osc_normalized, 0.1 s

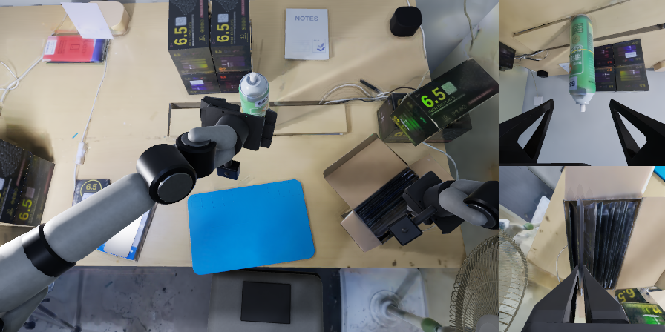R 376 -287 119, -1 1 -100, 78 62 -1, 7. L 540 78 230, 77 -17 -61, 21 98 0, 89. Camera 267 35 750, 29 5 -96, 6 -100 -4

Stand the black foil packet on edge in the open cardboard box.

[0.001, -0.002, -0.015, 0.000, 0.000, 0.000, 1.00, 0.000, 0.000, 0.000, 0.000, 0.000, 0.000, -1.00]
